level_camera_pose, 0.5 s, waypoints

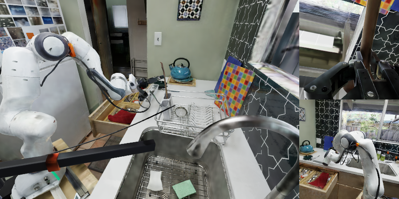R 82 309 832, 92 -38 -12, 22 24 95, 20. Camera 796, 0 49 87, 100 0 0
R520577458592462488522524595020

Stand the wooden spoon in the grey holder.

R522582458591462486523520595000
